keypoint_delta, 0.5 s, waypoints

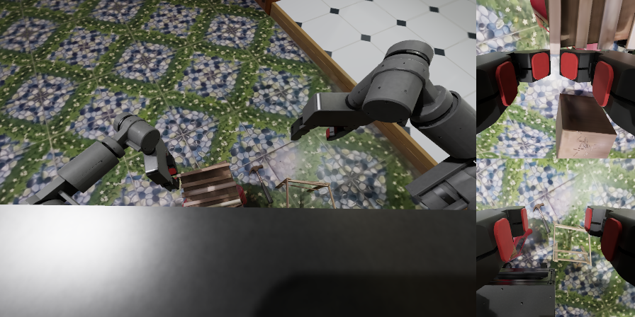R 266 682 420, 0 96 28, 100 0 -1, 106. L -281 966 363, 5 100 2, 20 1 -98, 3. Base. Camera 984, 0 90 43, 100 -1 0

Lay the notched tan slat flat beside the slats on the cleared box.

R500500500505500499496498500 L507501497495500501497500492
